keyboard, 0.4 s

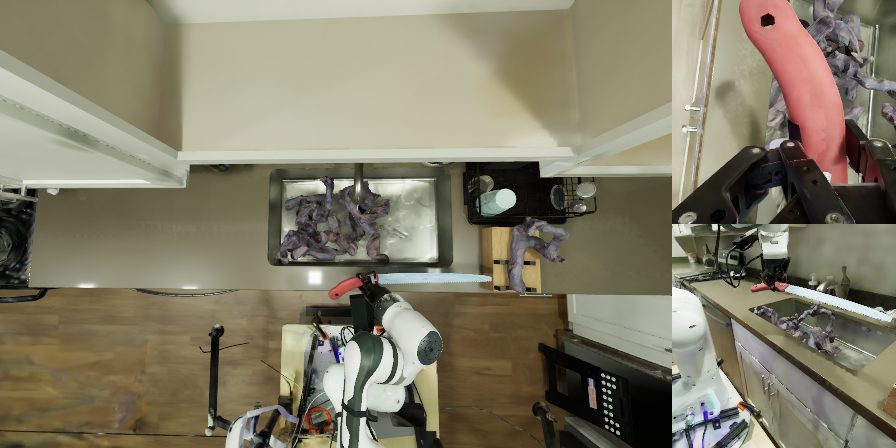R 24 942 -91, -40 86 33, -11 -40 91, 35. Camera 1150, -6 99 10, 100 6 0

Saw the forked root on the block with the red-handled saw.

> d56 f2 w2 i10 e2 j1 x35
